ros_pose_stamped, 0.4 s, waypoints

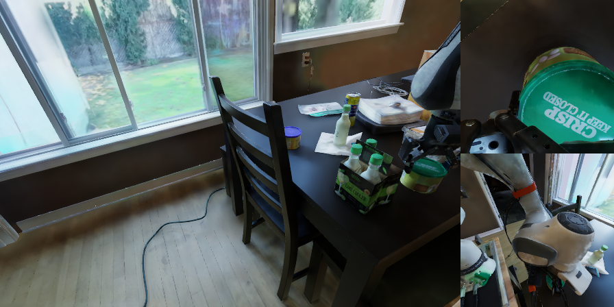R 319 -266 78, 0 0 -100, 63 78 0, 82. Camera 105 394 494, 77 -33 -54, -44 -89 -8
pose: {position: {x: 0.3187, y: -0.2663, z: 0.0784}, orientation: {x: 0.335, y: 0.942, z: -0.001, w: 0.003}}
gripper: {position: 0.0816}

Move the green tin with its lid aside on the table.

pose: {position: {x: 0.3572, y: -0.2741, z: 0.0792}, orientation: {x: 0.323, y: 0.946, z: -0.001, w: 0.003}}
gripper: {position: 0.0702}
